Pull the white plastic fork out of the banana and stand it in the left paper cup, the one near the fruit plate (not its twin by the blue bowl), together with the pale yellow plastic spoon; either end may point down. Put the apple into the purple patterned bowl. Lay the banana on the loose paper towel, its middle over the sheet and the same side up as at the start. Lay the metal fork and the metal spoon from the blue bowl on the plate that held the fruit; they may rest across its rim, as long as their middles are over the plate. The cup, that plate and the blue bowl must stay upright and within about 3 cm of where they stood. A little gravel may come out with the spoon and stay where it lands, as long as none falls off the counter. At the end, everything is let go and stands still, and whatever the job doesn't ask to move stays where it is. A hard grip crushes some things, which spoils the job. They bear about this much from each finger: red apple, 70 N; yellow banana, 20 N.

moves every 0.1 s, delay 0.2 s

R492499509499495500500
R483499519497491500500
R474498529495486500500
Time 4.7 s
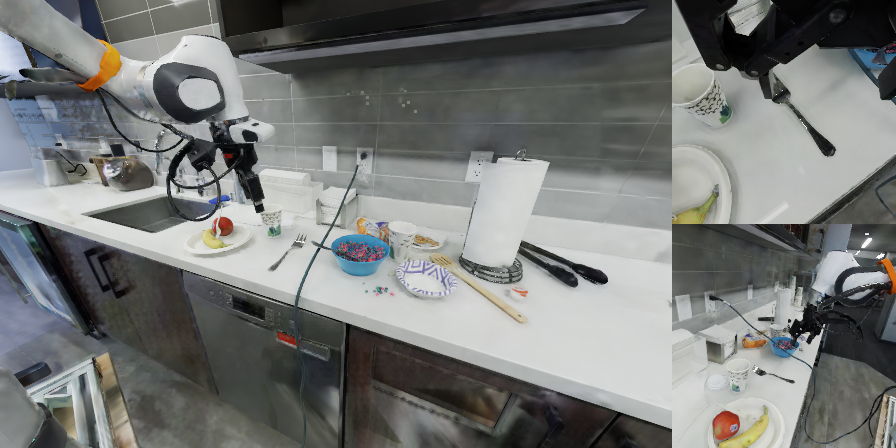C524 R449552392507598521446486583088e391457277

R470497535494484500500
R469497536493482500500
R471496536492482501500
R472496536492481501500
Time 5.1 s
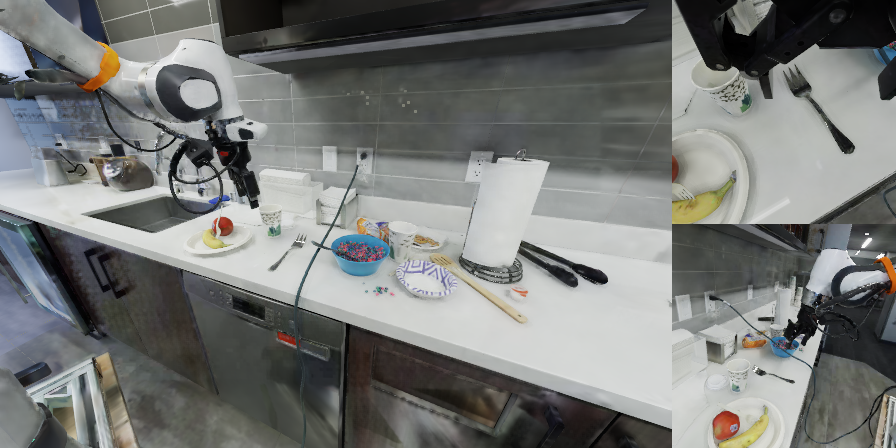C524 R441552400505598520437488577088e393457280

R472496537491481501500
R472496537491481500500
R472496537491482500500
R472495538492482500500
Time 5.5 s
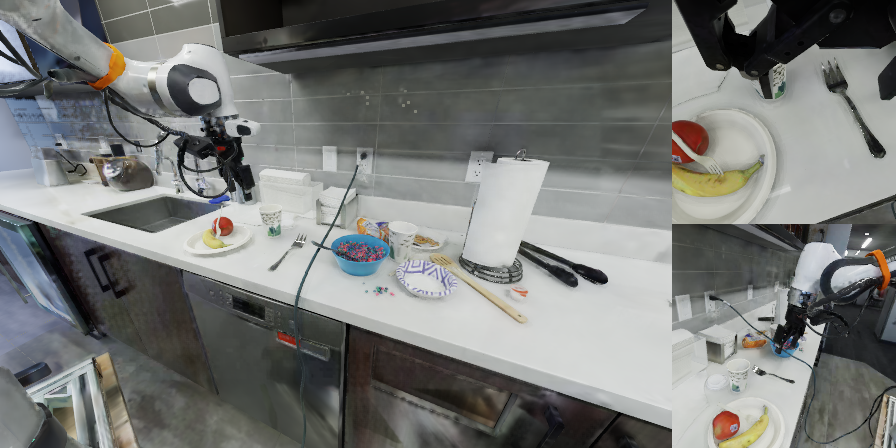C524 R432551410502599515424492565088e398457288

R472495538492482500500
R473495538492481500500
R473495537492481500500
R473495538492481500500
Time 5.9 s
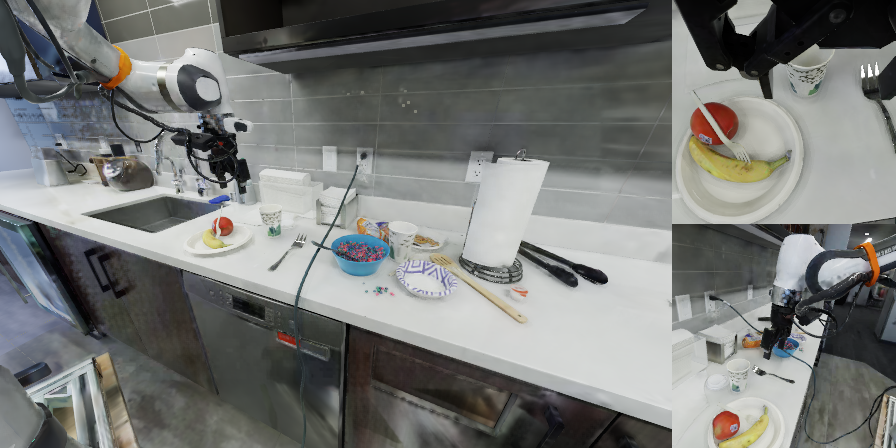C524 R423550420500600509414495551088e402458298

R473496538492482500500
R473497539492482500500
R472498539491482501500
R472499540491482501500
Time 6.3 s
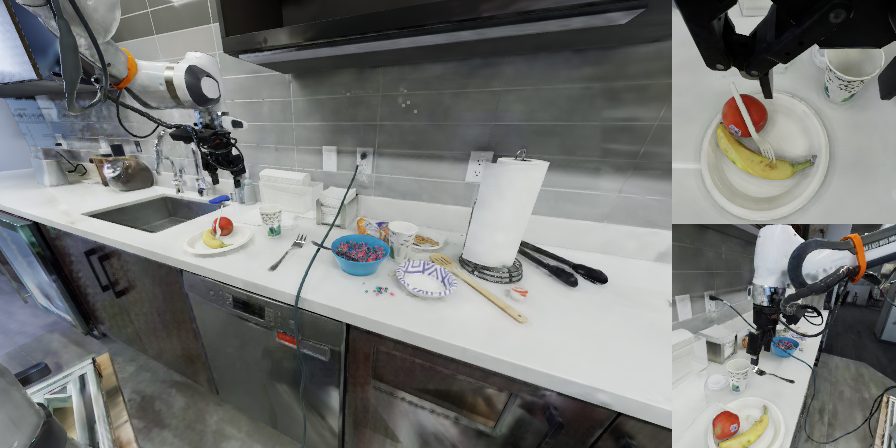C524 R414549430499600504407498536088e406462310

R473500540492481500500
R473502541492481500500
R473504540492482500500
R482504530494487500500
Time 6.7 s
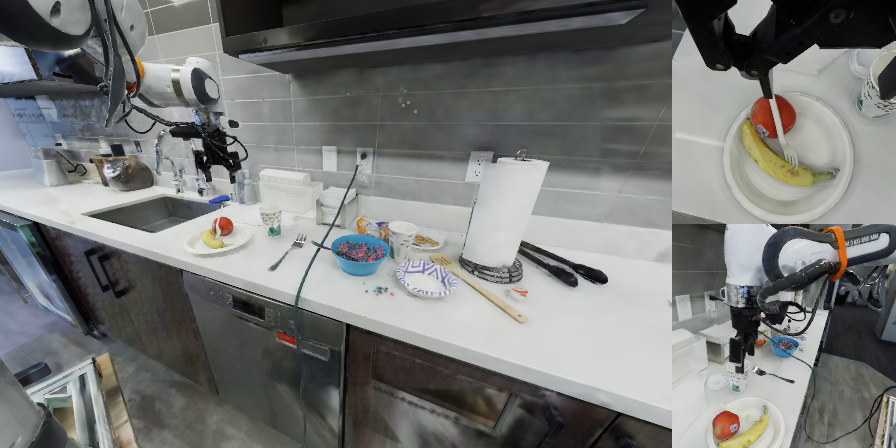C524 R404549440499600497402500519088e409469323

R484507528494488500500
R487508524495489500500
R488508522495489500500
R491506517496492500500
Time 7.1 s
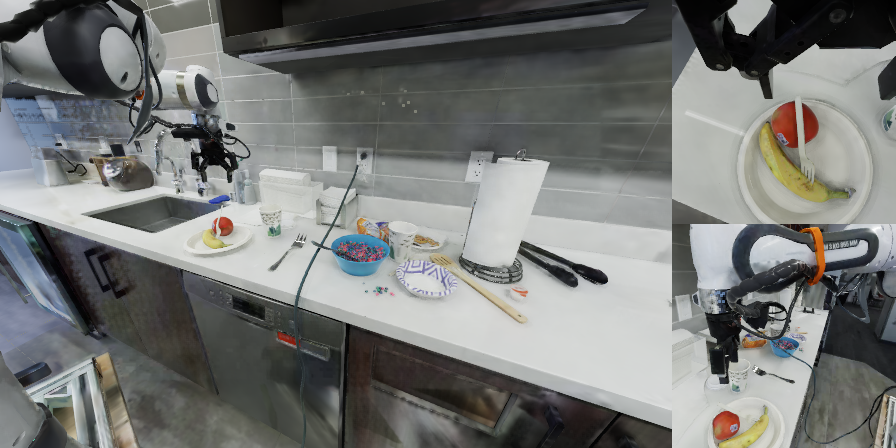C524 R397551448500600492400500505088e409477335

R495509511497495500500
R499510506497496500500
R502510503498497499500
R502509501498497499500
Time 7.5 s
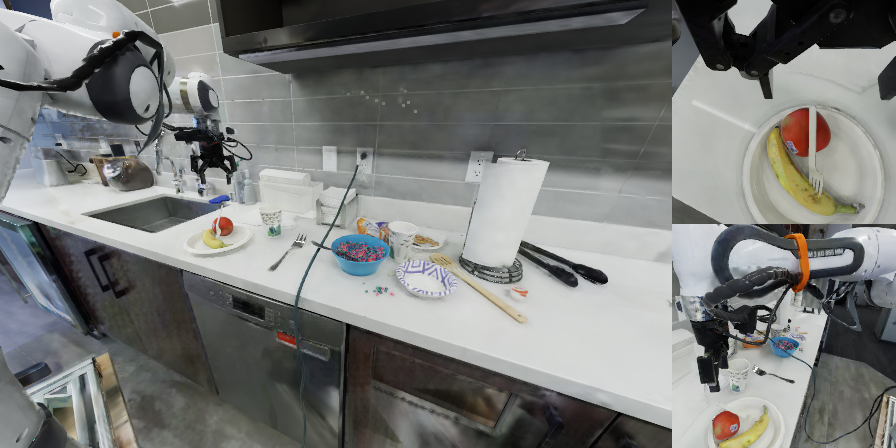C524 R394554453499599490400499498088e408484341

R501508500498498499500
R501508500
R501509501
R501508501
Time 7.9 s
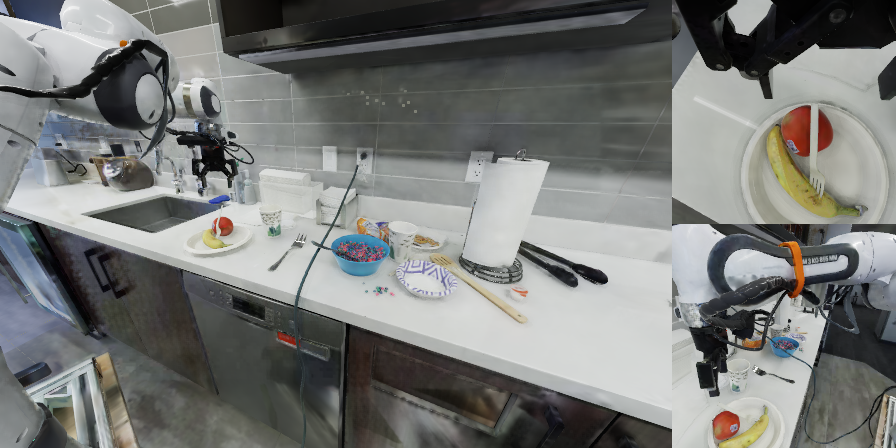C524 R394557453499599489400499497088e408485343

R501506501
R501504501
R501502502
R501501502501498498500
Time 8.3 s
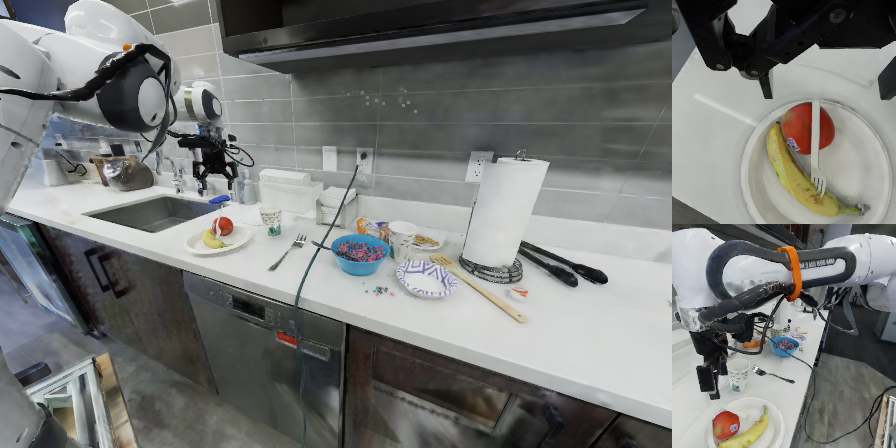C524 R394559453499599487400498497088e408486343

R501501502501498498500
R501501502
hold
hold
hold
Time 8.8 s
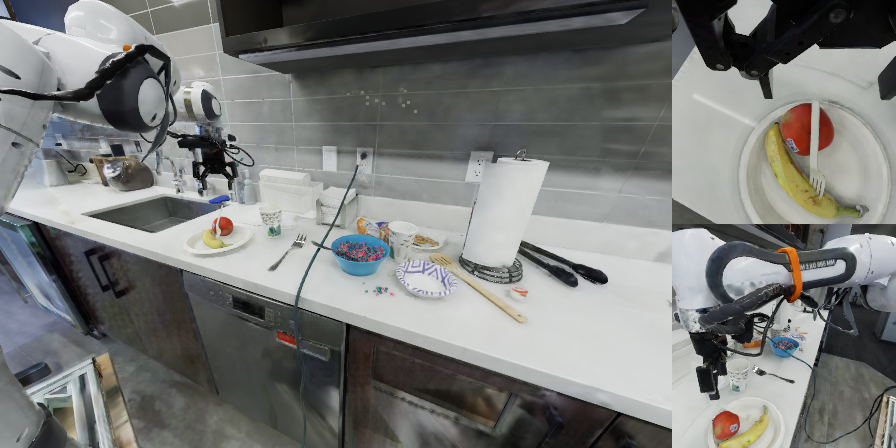C524 R394559453500599488400500496088e408486343

hold
hold
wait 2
R501510498500500500460
R501521496500500500460
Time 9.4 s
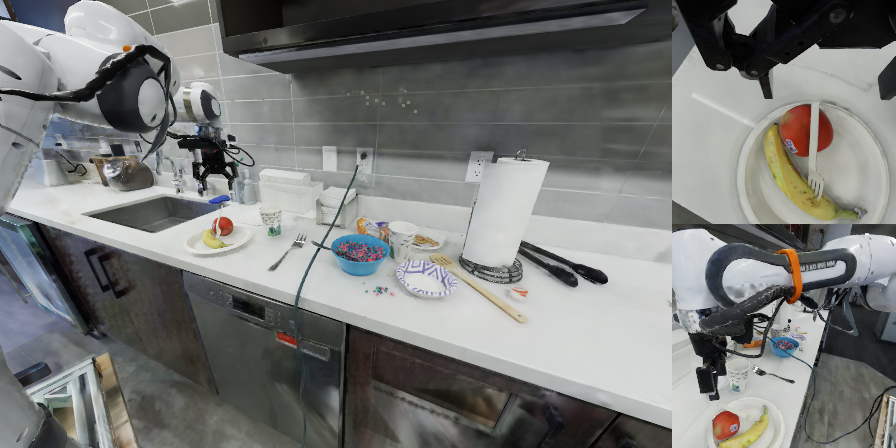C524 R394560454501599488400500495088e408486343

R501529495499500500460
R503531493499500500460
R504527494499501500468
R504517495500501500477
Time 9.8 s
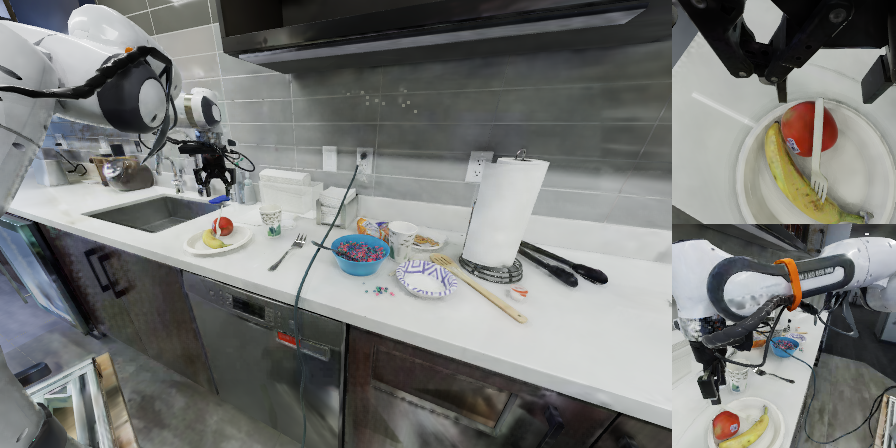C524 R393565453500599488400500495061e409486343

R504512495500501500486
R503509496
R503509495
R502507495
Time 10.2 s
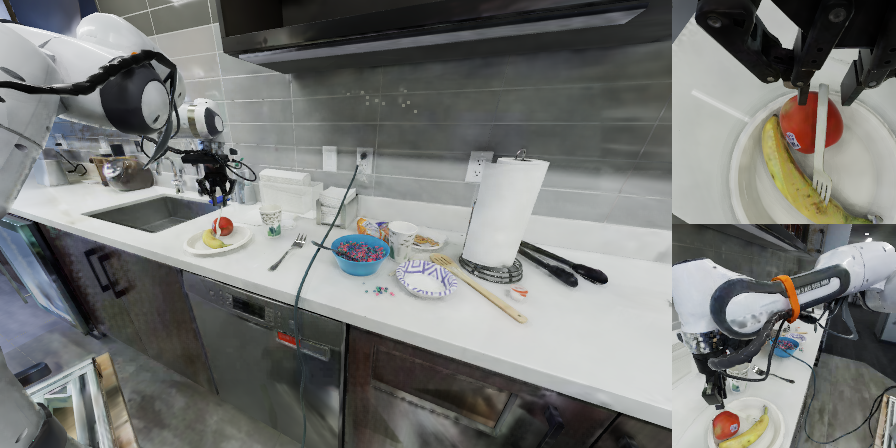C524 R393571453500599488400499494034e409487344

R503507495
R503507496
R504507496
R504507496
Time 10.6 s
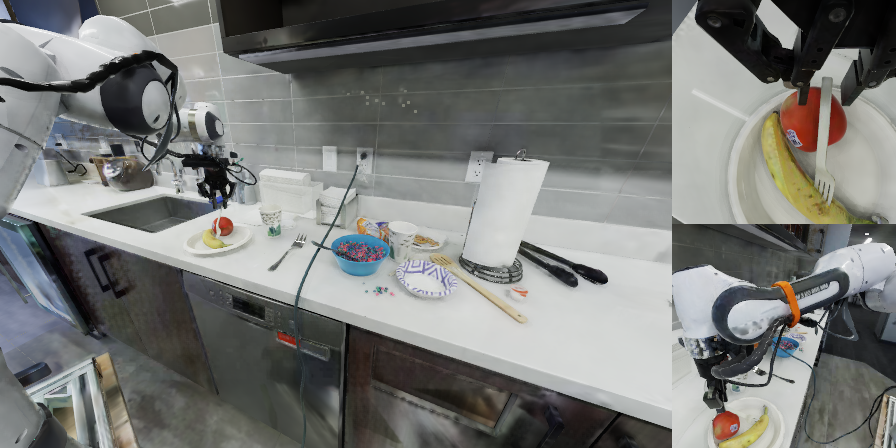C524 R393574452500599488400499494034e410487344

R503505496
R503502497
R503500497
R503499498
